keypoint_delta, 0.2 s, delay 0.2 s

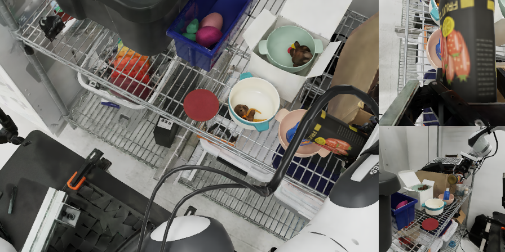R 332 926 339, -35 77 53, 48 -34 81, 67. Camera 1110, 0 93 38, 100 0 0

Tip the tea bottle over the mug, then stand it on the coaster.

R413461550563521465513563411
